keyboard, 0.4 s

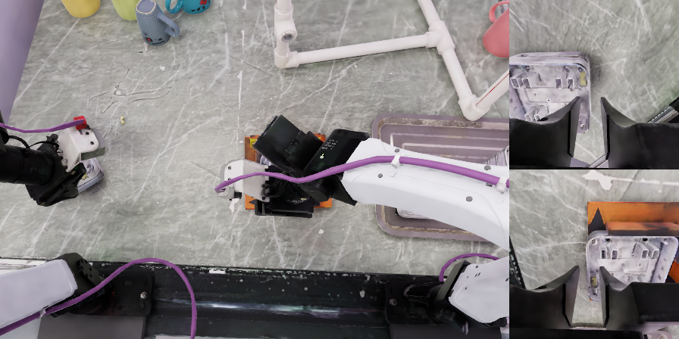R 44 666 172, -37 93 -1, -2 0 100, 30. L -364 659 206, 31 93 20, 54 0 -84, 29. Camera 706, -2 94 34, 100 2 0

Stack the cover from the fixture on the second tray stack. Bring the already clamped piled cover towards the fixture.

-
